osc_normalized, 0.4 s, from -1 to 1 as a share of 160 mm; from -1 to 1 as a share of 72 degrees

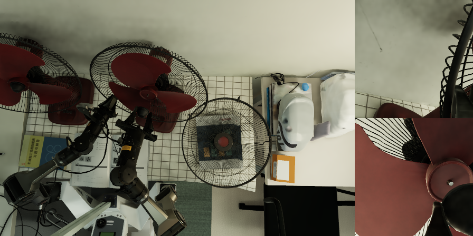R 339 -222 461, 92 -17 -36, 33 83 46, 46. L 422 -79 331, 89 -40 -22, -20 -78 60, 9. Camera 210 -347 1213, 15 0 -99, 2 -100 0

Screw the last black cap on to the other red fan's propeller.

[0.081, -0.015, -0.025, 0.000, 0.000, 0.000, 1.00, 0.000, 0.000, 0.000, 0.000, 0.000, 0.000, 0.76]
